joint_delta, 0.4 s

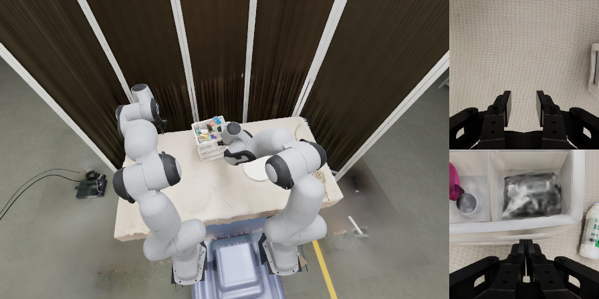R joints 0 14 22 -129 -27 164 -14, 581 -7 167, 39 10 -92, 24 -97 0, 1. L joints 16 12 -4 -100 1 112 -46, 608 384 299, 0 0 -100, 23 -97 -1, 27. Camera -195 40 1248, 56 -3 -83, -8 -100 -2

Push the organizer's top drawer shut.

R500502500499497505504540 L500500500500500500500499
